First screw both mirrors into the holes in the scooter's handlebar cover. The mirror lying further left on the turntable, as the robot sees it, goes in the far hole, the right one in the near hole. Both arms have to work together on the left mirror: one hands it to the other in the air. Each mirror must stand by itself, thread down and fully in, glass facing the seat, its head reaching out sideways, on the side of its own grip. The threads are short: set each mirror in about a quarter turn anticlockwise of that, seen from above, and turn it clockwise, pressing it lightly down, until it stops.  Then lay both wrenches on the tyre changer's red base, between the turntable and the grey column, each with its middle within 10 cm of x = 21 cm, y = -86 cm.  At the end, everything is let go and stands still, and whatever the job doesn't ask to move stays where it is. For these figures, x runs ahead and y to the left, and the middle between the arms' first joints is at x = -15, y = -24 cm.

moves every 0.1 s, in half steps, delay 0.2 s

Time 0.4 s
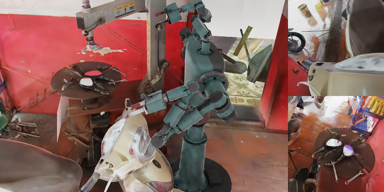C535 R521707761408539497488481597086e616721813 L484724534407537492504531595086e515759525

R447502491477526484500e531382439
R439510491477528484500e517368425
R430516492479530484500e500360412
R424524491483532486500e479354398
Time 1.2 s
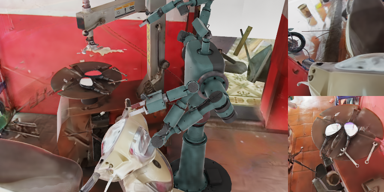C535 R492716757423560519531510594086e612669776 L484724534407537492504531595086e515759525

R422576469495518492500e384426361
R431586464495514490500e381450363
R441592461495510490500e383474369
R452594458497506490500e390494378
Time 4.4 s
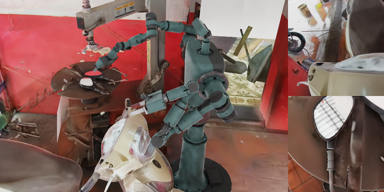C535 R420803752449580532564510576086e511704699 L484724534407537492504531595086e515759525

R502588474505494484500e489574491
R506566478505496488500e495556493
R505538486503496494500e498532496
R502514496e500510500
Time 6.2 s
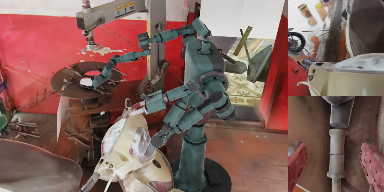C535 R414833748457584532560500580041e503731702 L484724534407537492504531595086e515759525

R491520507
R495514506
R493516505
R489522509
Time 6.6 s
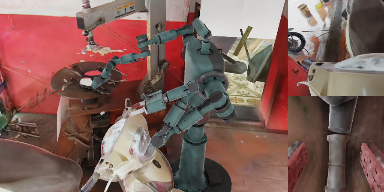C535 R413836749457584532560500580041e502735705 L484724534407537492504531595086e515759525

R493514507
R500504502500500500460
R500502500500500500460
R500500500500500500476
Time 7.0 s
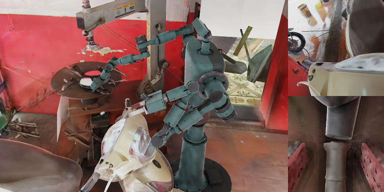C535 R411839750457584533560500580025e501738707 L484724534407537492504531595086e515759525

R500500500500500500481
R500500500500500500481
R500500500500500500482
R500494498488500505490
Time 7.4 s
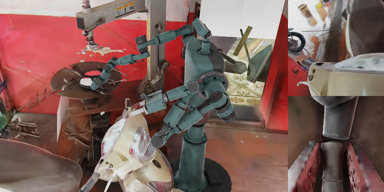C535 R411839751457584533560500580020e501737707 L484724534407537492504531595086e515759525

R500488498473502510490
R498480498467504511490
R498472500467506511490
R500480502479506506490
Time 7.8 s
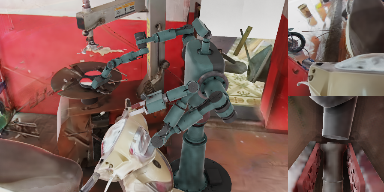C535 R412837750453586519559514579019e499731711 L484724534407537492504531595086e515759525

R498482500484504505490
R498476498477504508490
R498478500479504508490
R500476502481504506490
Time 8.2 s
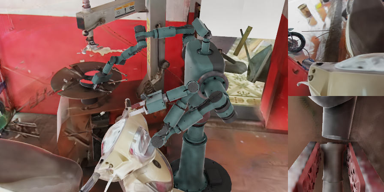C535 R412833749449586505560530574019e497723717 L484724534407537492504531595086e515759525

R500472500479504506490
R498470500479504506490
R498482502488502503490
R498484502490502503490
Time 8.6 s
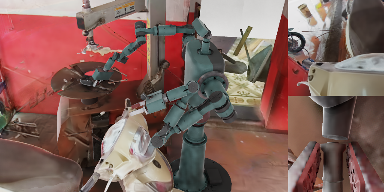C535 R412828749446584494560544567019e496719721 L484724534407537492504531595086e515759525

R498476500486504505490
R500470500483504507490
R500472500485502507490
R498474500488502505490
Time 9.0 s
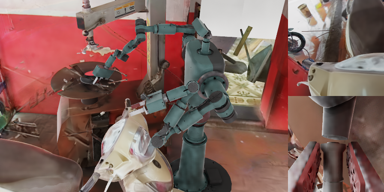C535 R412823749443581487560552561019e496716725 L484724534407537492504531595086e515759525

R498472500488504505490
R498470500488504505490
R498470500488502505490
R500474500488502503490
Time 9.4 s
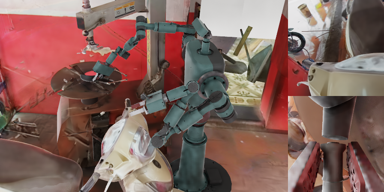C535 R412817749439577481560560554019e496712728 L484724534407537492504531595086e515759525

R500486500494502501490
R498496500
hold
hold
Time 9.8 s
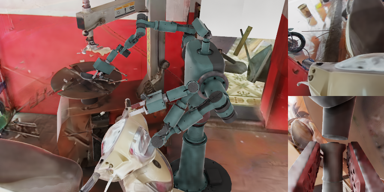C535 R412814749438575478559563550019e497709730 L484724534407537492504531595086e515759525

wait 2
R500486480498494502490e502490500
R502446426489478509490e512462497
R511390356480458518490e527428492
R532336298475442528490e545398488
R565288261470428540490e566380486
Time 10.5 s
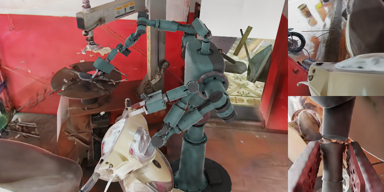C535 R413802733438569462546571554019e501700729 L484724534407537492504531595086e515759525

R609252246468420549490e584376485
R573354358481456528490e553430491
R600348368479454532490e561434493
R683280317471428552490e595408492
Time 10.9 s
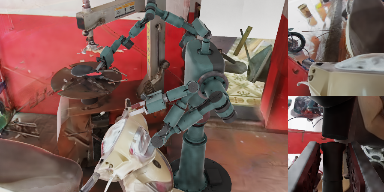C535 R429759686451540422496588548019e514678726 L484724534407537492504531595086e515759525

R623352384481454534490e567442494
R626380417483460531490e563454495
R688346398476446542490e585444495
R680364417477450538490e581452497
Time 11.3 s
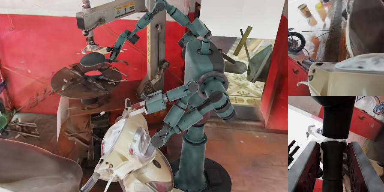C535 R460725659479516404456586524019e529665725 L484724534407537492504531595086e515759525

R608428461486472521490e546476498
R539476487495490508490e518492500
R506496499
hold
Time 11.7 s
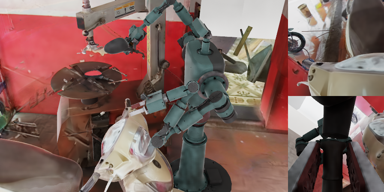C535 R486707647502503400438578501019e540659724 L484724534407537492504531595086e515759525

hold
hold
hold
hold
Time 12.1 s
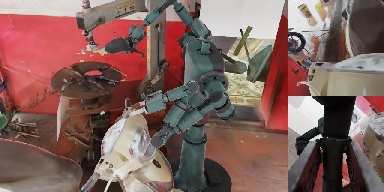C535 R485707647502503400437578501019e540659724 L484724534407537492504531595086e515759524

L500500500e500500498
L496498496498500500500e503502492
L495496492494500501500e507504485
L491496489492500501500e510508477
L489496485492500501500e515510469
L488494481488500503500e519510462
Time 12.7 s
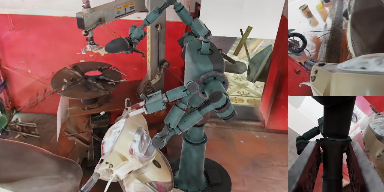C535 R485707647502503400437578501019e540659724 L483723533407536491504535594086e517760521

L484494479486502503500e524512454
L482494476484502503500e529510448
L480494474482502502500e533508445
L480494472480502502500e537506439
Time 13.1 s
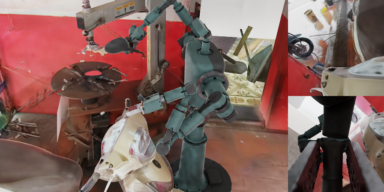C535 R485707647502503400437578501019e540659724 L479722528406532488504544590086e522762512

L480494472478502502500e544502436
L479494470476504500500e548498434
L479494470476506500500e554496432
L479494470476506502500e560492431
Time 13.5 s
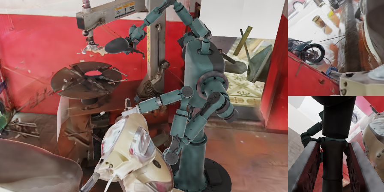C535 R485707647502503400437578501019e540659724 L475720522405529486506559580086e531763499

L478496472472506500500e566484432
L478494472472508500500e568476432
L480494472472510500500e576470434
L482496476470512497500e578462439
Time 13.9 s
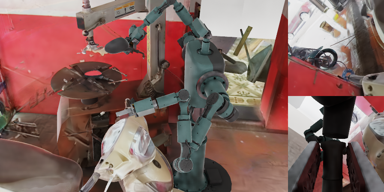C535 R485707647502503400437578501019e540659724 L470718516404525486510574566086e545759484

L482492478470512499500e577452445
L483490482470512499500e579444451
L487488487470514497500e576434456
L489486491470516497500e577426465
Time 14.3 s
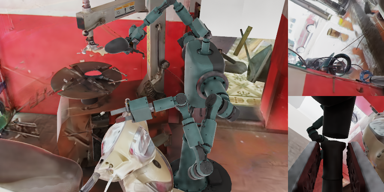C535 R485707647502503400437578501019e540659724 L466716512403523490515587546086e561749472

L488482497470518499500e575418472
L490480505472520500500e570414482
L491478513472520500500e563406491
L492474523470520501500e556398501
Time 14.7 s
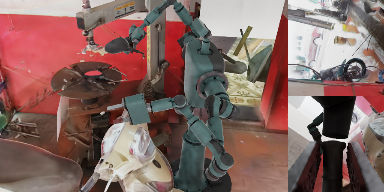C535 R485707647502503400437578501019e540659724 L463712512402521499521595523086e576732466

L493470534470524501500e549394510
L492468545472526502500e540394522
L491466555474526504500e531390531
L492470568474528504500e523392540
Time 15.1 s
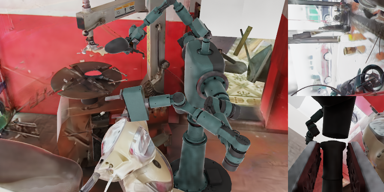C535 R485707647502503400437578501019e540659724 L461705519403521512520598498086e587710468

L495470578474530504500e514394549
L496470590474532504500e505398559
L497474602476532504500e494402566
L500480612477534506500e488408571
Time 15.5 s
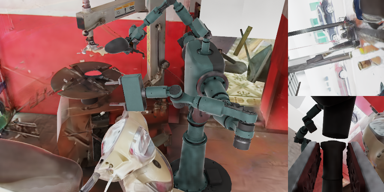C535 R485707647502503400437578501019e540659724 L460698536407521530513595473086e590688478

L503488621479536506500e481416577
L507494625477538506500e475424582
L513500632484538503500e470426590
L518506636484538503500e466438589
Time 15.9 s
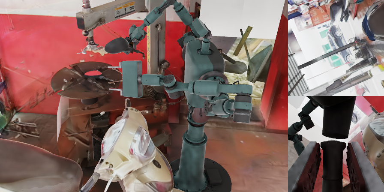C535 R485707647502503400437578501019e540659724 L461693562417523551498590456086e587670493

L524514637486540503500e462450589
L528520635488540503500e460458591
L535524632490538503500e460466589
L541530626492538501500e460474587
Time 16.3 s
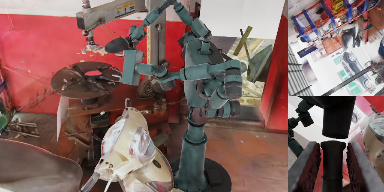C535 R485707647502503400437578501019e540659724 L466695592435528571481585450086e579659513

L546532620494538501500e460482585
L546534612496536500500e461488581
L549536605498534498500e463494577
L552536597498532500500e465500573
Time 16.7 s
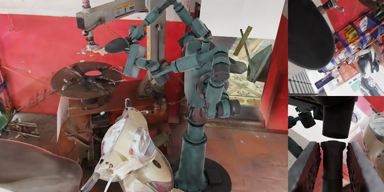C535 R485707647502503400437578501019e540659724 L476701618457530585466582454086e571654531

L553534587500530498500e470502568
L552532575500528498500e473506562
L547530564500526498500e475508556
L543526556502522496500e478510550
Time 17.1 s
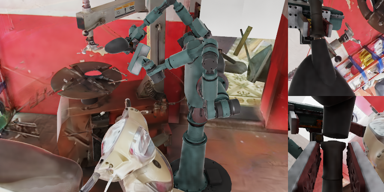C535 R485707647502503400437578501019e540659724 L488708638478531593456582463086e565654545

L538524547502518496500e482508543
L533520539502516498500e485508535
L526514528502512498500e490506525
L518510520502508498500e494504518
